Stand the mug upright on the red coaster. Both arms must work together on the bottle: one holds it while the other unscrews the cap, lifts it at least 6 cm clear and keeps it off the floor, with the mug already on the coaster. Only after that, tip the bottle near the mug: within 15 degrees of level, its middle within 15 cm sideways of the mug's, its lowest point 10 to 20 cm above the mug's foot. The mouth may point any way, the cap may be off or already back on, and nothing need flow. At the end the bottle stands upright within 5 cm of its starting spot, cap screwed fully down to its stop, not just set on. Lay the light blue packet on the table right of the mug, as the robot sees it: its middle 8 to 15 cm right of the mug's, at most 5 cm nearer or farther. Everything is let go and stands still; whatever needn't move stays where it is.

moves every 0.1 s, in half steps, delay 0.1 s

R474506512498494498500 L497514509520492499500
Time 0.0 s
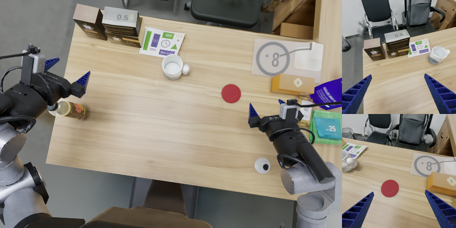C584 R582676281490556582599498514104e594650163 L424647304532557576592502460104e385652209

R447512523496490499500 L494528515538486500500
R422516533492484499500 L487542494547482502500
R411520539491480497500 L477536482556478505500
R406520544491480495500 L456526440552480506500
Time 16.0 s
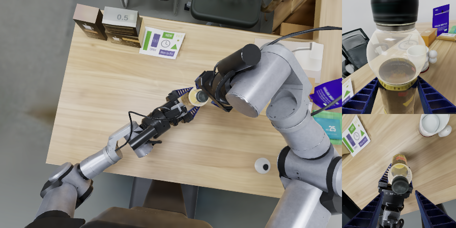C584 R525660283486598517573522435065e578613231 L525690289580516558554521419067e415670210

R501530504
R498514502502500498460
R500506500502500498460
R498502498500500500460
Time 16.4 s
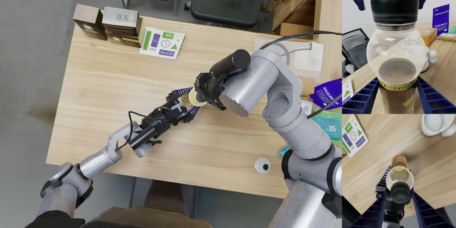C584 R524665284487598517573521435051e579612231 L525690289580516558554521419067e415670210

R498500498500500500461
R498500498500498500461
R498500498500498500461
R498500498504476497490
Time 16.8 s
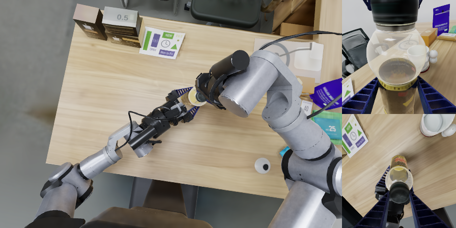C584 R524665283487598517573521435040e579612231 L525690290580516558554521419067e415670210

R498500498507454493490
R498500498510428486490e497476505
R498500498512410484490e493470505
R500498500512406484490
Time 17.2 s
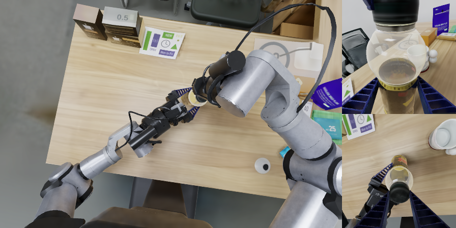C584 R524665283487598518595518473040e578610231 L525690289580516558554521419067e415670210

R500500500511406482490
R500500500513406482490
R502500500513404482490
R502496500513404482490
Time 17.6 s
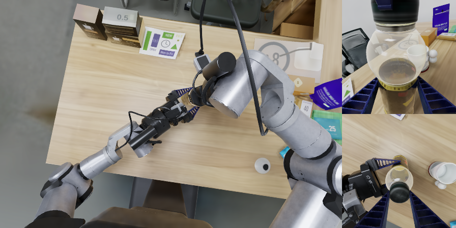C584 R524665283487598517593507535040e577607232 L525690289580516558554521419067e415670210

R504492499513406482490e506476497
R504490499513406482490e507474495
R504492501513406482490
R502496502510424486490
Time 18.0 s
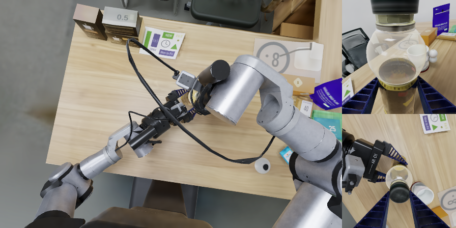C584 R524664283487598517537489592040e578603232 L525690289580517558554521419067e415670210

R502498502509442490490
R506480499505470495490
R509464494502494498490
R511434492
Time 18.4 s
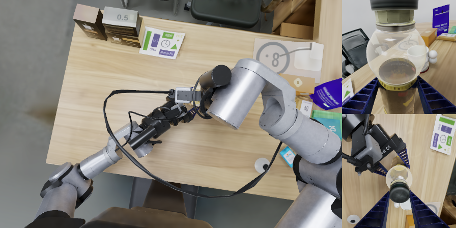C584 R524663282486598516503484599040e579602231 L525689289580516558554521419067e415670210

R513416490e506440487
R511414492e506436485
R513424494
R508458497
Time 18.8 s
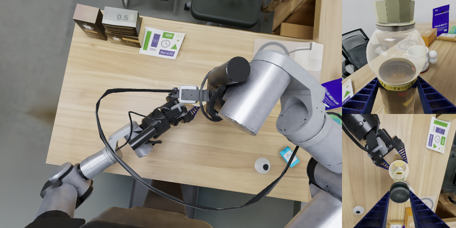C584 R526646279487598516503484599040e580592229 L525689289580516558554521419067e415670210

R504482501
R502498500
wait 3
R511498490 L514496514511504514490
R519498479 L529492530523506529490
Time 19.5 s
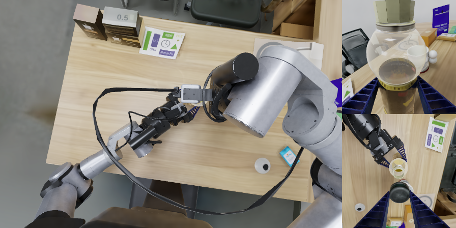C584 R527643279487598517503484599040e581590227 L525690290580517557553523419067e416670212

R527500469 L542480544533510537490
R528502463e536480462 L548480547535510543490
R532502460e539476455 L551476552540510546490
R538502459 L553480548538510544490
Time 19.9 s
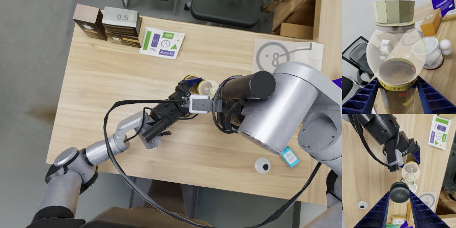C584 R531643273486598517503484599040e586588223 L532687298578525558540550424067e421666223

R534502460 L551480550538510544490
R530502463 L549480551538510546490
R525500467 L549480551538510546490
R522502472 L549480553538512544490
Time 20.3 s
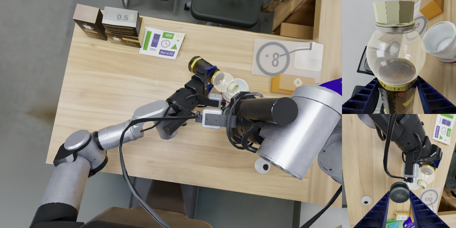C584 R539643264487598517504484599040e594586214 L543683309571535561509581442067e434655238

R516502477 L547482551535510543490
R515500481e514486471 L543482550533508543490
R509500490e507484481 L534486537528506534490e562440522
R504500497 L526488532523504527490e549450514
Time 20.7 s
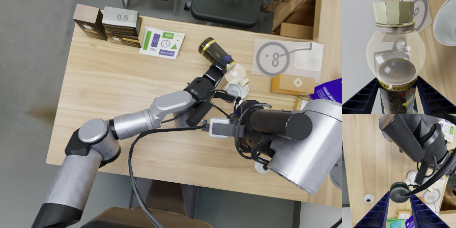C584 R542643260487598517504483599040e597585209 L552680319564540565480591464067e448643245

L513496518513504516490
L507496505
hold
hold
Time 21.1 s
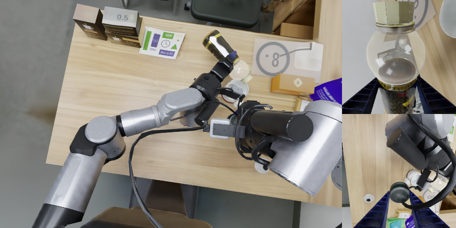C584 R543643260487598517503483599040e597584208 L555679322562541567471591471067e453638247

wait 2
L485506484488496486490
L472510468477494471490
R492500511 L460516454467492461490
R483500521 L457516446464490453490
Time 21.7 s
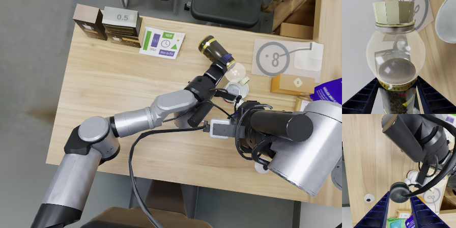C584 R542643260487598517503483599040e597584209 L551680318565540565484590460067e446643246

R475500533 L454514445462490452490
R472500537 L454516443462492452490
R468500542 L454512445462490454490
R467498544 L452516445462490454490
